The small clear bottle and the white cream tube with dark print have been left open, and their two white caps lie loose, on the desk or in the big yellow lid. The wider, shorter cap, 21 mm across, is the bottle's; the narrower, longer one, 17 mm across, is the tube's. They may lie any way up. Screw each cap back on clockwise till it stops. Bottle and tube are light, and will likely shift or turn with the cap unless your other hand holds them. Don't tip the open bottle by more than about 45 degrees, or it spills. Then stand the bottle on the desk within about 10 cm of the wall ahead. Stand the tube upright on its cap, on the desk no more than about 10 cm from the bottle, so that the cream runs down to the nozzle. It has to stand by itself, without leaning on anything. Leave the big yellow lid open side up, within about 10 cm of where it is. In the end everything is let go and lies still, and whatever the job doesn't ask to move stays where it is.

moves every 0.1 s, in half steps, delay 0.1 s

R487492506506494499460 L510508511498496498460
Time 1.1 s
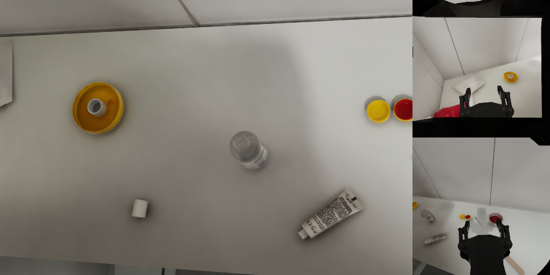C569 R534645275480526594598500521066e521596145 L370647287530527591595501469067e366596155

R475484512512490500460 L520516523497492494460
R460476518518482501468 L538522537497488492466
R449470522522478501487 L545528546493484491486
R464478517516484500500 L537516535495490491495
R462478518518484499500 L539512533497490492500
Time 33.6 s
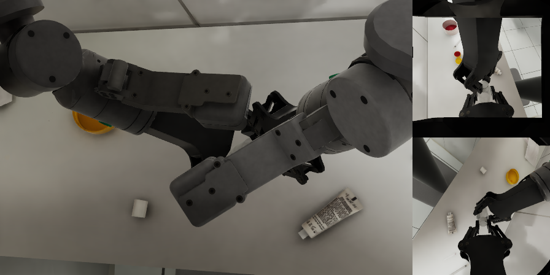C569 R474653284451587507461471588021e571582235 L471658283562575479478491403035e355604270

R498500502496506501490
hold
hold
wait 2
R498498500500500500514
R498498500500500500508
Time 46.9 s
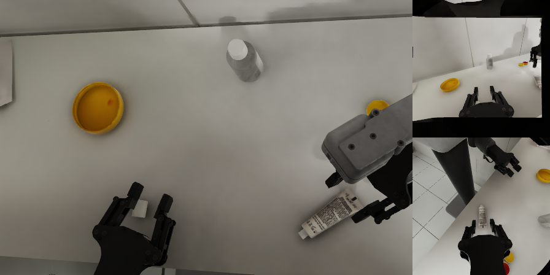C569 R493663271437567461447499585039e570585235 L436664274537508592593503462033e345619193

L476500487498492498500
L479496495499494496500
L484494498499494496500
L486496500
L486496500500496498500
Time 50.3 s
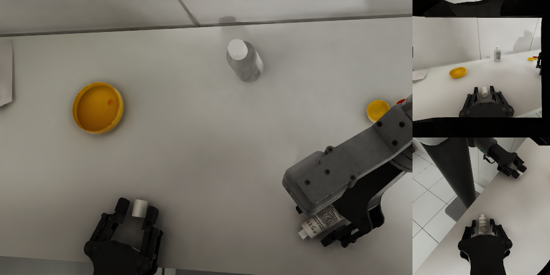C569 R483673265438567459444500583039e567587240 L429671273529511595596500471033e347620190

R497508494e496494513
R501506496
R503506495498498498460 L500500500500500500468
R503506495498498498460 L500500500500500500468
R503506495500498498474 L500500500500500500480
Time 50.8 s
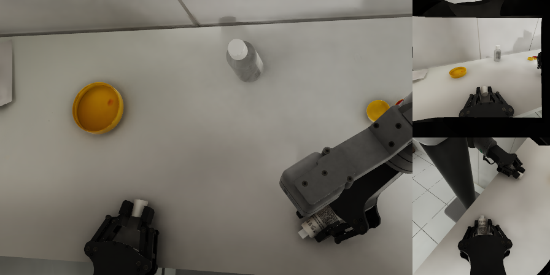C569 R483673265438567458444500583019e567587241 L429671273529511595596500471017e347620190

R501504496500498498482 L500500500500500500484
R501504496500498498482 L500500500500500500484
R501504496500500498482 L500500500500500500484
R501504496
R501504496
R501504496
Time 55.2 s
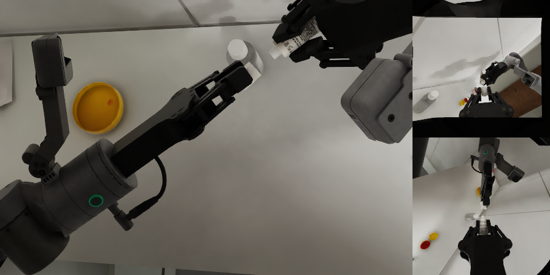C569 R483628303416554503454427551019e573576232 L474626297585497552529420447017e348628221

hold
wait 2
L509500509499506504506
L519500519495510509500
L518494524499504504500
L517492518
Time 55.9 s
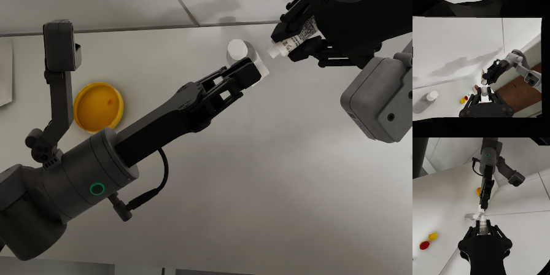C569 R483628303416554503455427551019e573576232 L476627299587501549530420448017e349629224

L516498512
L514498510
L509500505518500512500
L504500501536498523500
L502498500538498527500
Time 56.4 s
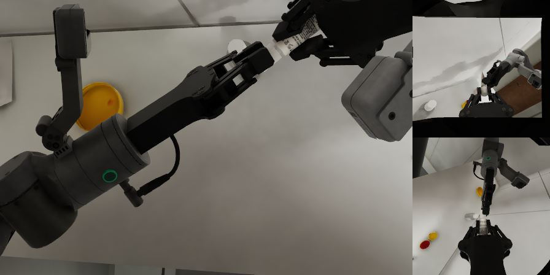C569 R483628303416554503455427551019e573576232 L479626301587502550538433436017e351630228

L502498500538498527500
L502498500538498527500
L502498498538498527500
L502498498540498526500
L502500498538498527500e501498508
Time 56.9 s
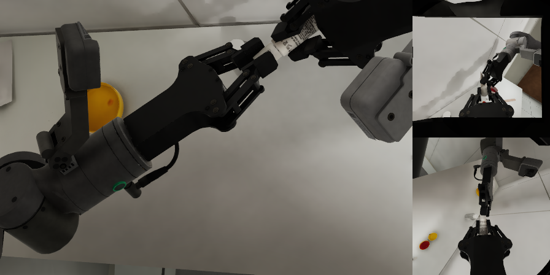C569 R483628303416554503455427551019e573576232 L479626301585505553551468420017e350628231

L502500498538498527500e501500508
L502500500538496527500
L502500500538496527500
L502500498538498527500
L502502500539498529500
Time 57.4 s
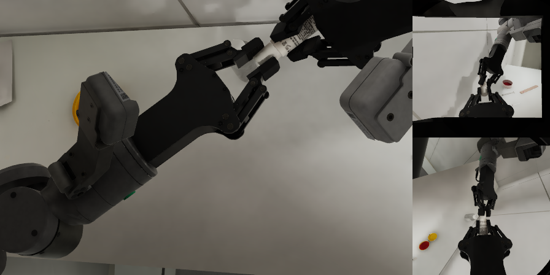C569 R483627303416554502455427551019e573576232 L479625300582506557556515419017e350627235

L502502500539498529500
L502500500538498527500
L502500500540498526500
L502502500540498526500
L502502500538498527500e503500510
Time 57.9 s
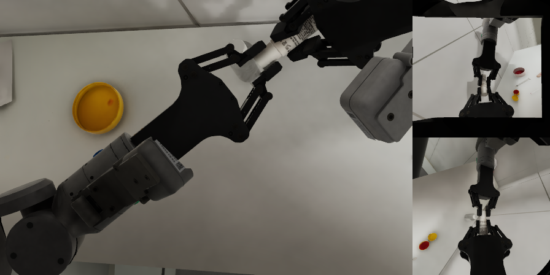C569 R483627303416554502455427551019e573576232 L479625300579504561548557433017e350625239

L502502500538498527500e505500509
L502502500538496527500
L502502500538498527500
L502502500540498526500
L502502502541498528500
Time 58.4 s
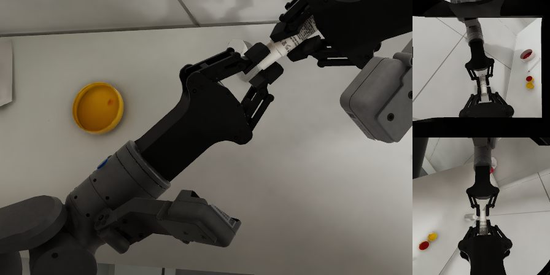C569 R483627303416554502455427551019e573576232 L480626300577501564534584457017e350624243

L502502502539498529500
L502502502538498527500
L502502502540498526500
L502502502540498526500
L502502502541498528500e507494519
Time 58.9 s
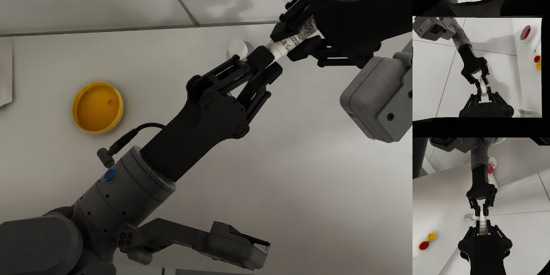C569 R483627303416554503455427551019e573576232 L480626299576497565511599492017e351621249

L502502502541496528500e507494517
L502502502538496527500
L502502502538498527500
L502500502540498526500
L502500502540498526500
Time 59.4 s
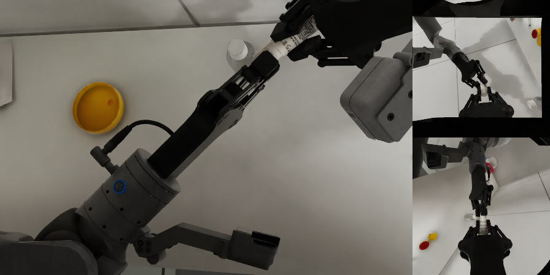C569 R483627303416554503455427551019e573576232 L480627299575492566486595527017e352618255

L502500502540498526500
L502500502541498528500
L502500502541498528500e501492510
L503500504540498526500e498496502
L501500504538498525500
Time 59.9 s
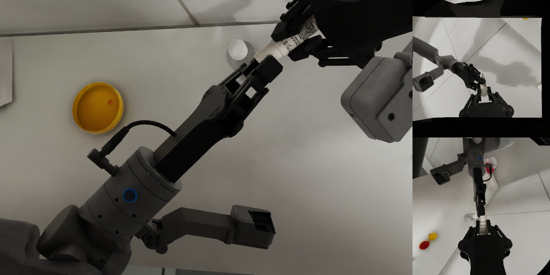C569 R483627303416554503455427551019e573576232 L480627300576487563461569561017e353614261

L500500502538498527500
L500500502541498528500
L502498502525500517500
L502498502507500503500
hold
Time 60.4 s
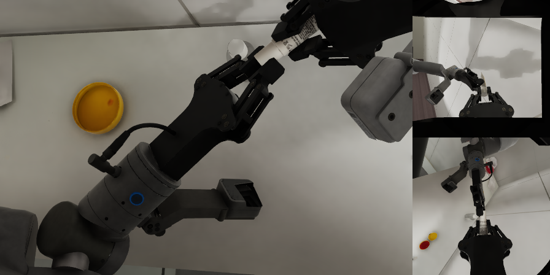C569 R483628303416554503455427551019e573576232 L480628300578485561452549572017e353613262

hold
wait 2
L502498500500500500514
L502498500500500500514
L500498500500500500510
hold
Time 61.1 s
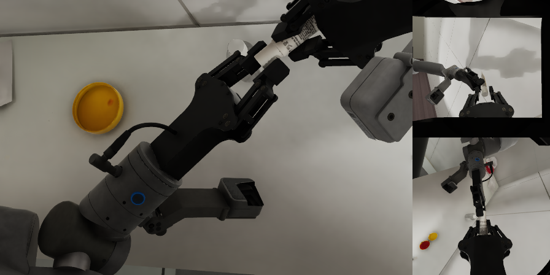C569 R483628303416554503455427551019e573576232 L480627300577485561452549573030e353612261

hold
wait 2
R512502510 L476504485
R525504521 L453504469
R518518524510498488490 L466508475
R503528518521494477490 L490506489
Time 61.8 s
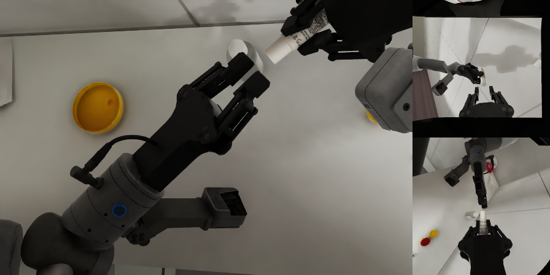C569 R486630306418557503451427548019e572576233 L474628296577485562452549572030e349611259

R490528512526488474490
R488532512527488476490
R486534512525488478490
R485536510525488476490
R485534510527486476490
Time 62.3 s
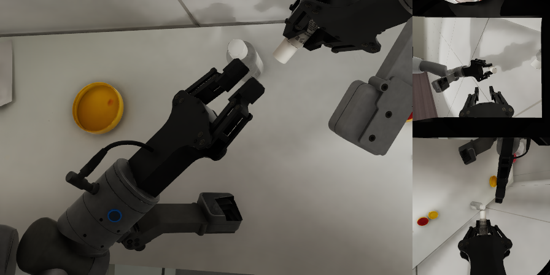C569 R484641310435575513428434522019e571578236 L474628296577485562452549572030e348611259

R485532508527486478490
R487532506525486480490
R489532506525486480490e494522503
R489532506527486480490e494524503
R486530504528486482490
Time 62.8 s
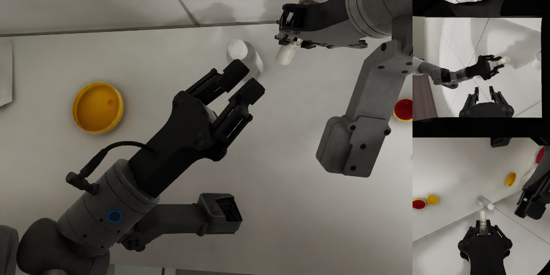C569 R482648312448582524416446499019e570581238 L474628296577485562452549572030e348611259

R488526502526486482490
R490526501526486482490
R492524499528484482490
R492522497528484482490
R492518497528484482490
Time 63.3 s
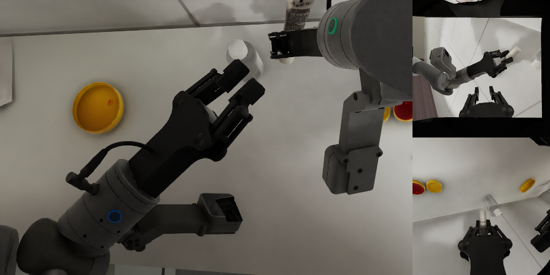C569 R481655314459581542409468473019e569584238 L474628296577485562452549572030e348611259

R493516495528484482490
R495514493526484484490
R495514493526484484490
R499512494526484482490
R499512492526482482490
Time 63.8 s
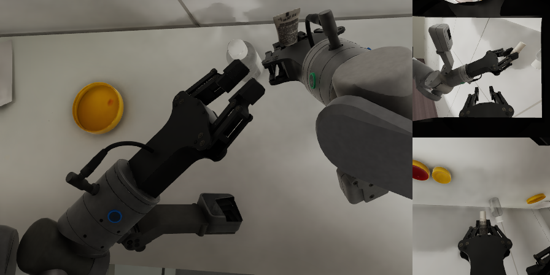C569 R480657314464575555411491455019e569586237 L474628296577485562452549572030e348611259

R501524494518488487490e500520488
R501536492509494495490e497524490
R499536494504496497490
R501530496503498495490
R502520500
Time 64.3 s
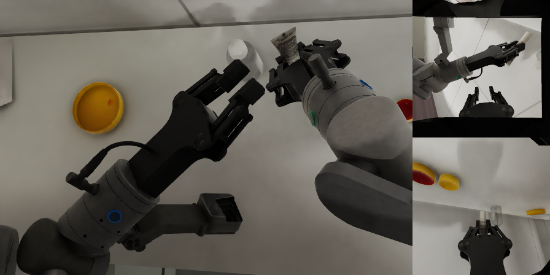C569 R480663313466571561414503449019e569589236 L474628296577485562452549572030e348611259

R500518500
R502514502
R502514500
R502512500
R500512500
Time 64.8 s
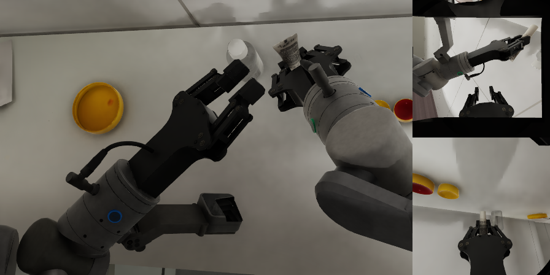C569 R480666313466571561414503449019e568591236 L474628296577485562452549572030e348611259

R500512502
R500510502
R502506502
hold
hold
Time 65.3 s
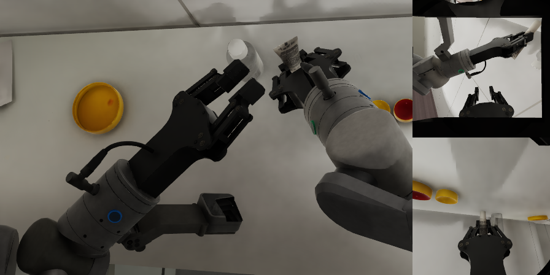C569 R480668313466571561414503448020e568591236 L474628296577485562452549572030e348611259

hold
R502502500500498500528
R502502500500498500528
R504500501500500500523
R500498502500500500506
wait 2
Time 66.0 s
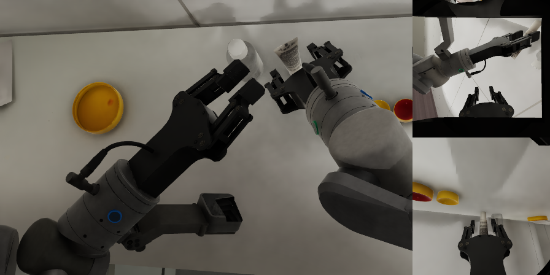C569 R480668313465571561415503448045e569590234 L474628296577485562452549572030e348611259

hold
R506492487
R515486476
R519480465
R519480461
R517482463
R510488474
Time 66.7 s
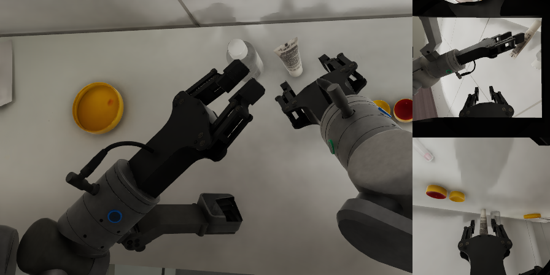C569 R485664306466571561415503448045e572586230 L474628296577485562452549572030e348611259

R507490479
R507490481
R508492483
R506494485
R504496485
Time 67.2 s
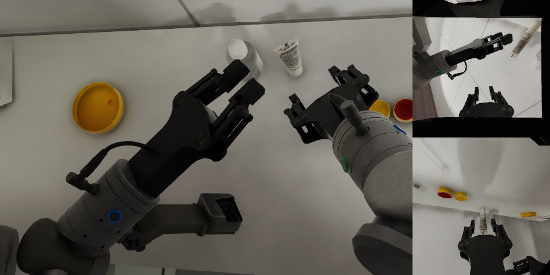C569 R487661302466571561415503448045e574583225 L474628296577485562452549572030e348611259

R504496485
R504496487
R504496487
R501498492
R499500494
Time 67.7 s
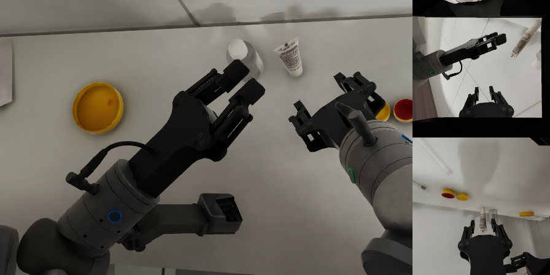C569 R488660300466571561415503448045e574581223 L474628296577485562452549572030e348611259

hold
hold
hold
hold
hold
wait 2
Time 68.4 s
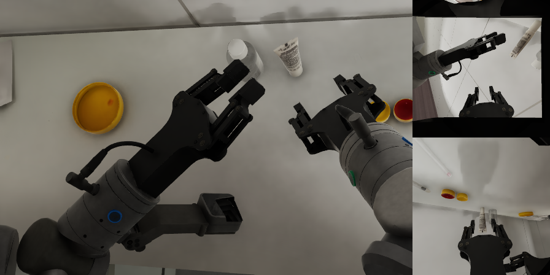C569 R488660300465571561415503448045e575581222 L474628296577485562452549572030e348611259

hold
hold
hold
hold
hold
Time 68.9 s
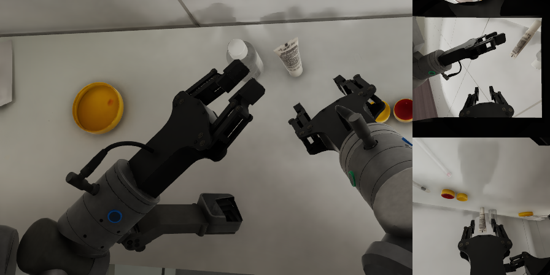C569 R488660300465571561415503448045e575581222 L474628296577485562452549572030e348611259

hold
hold
hold
hold
hold
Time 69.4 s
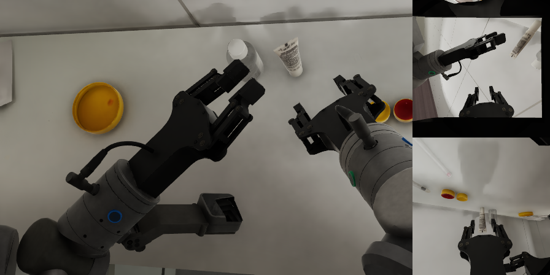C569 R488660300465571561415503448045e575581222 L474628296577485562452549572030e348611259

done
